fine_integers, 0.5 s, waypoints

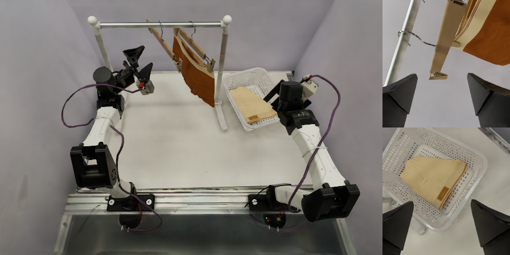R 352 -324 266, 77 -37 -51, -57 -77 -29, 86. L 462 213 406, 61 -78 15, -9 -25 -96, 72. Camera -169 39 971, 50 1 -87, 0 -100 -1
35242,-32391,26581,24798,-10429,15245,8620,46161,21288,40632,-7945,16817,-21099,7227

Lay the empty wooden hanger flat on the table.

35243,-32392,26584,24797,-10430,15246,8620,47281,19751,40604,-5367,19500,-19456,7184
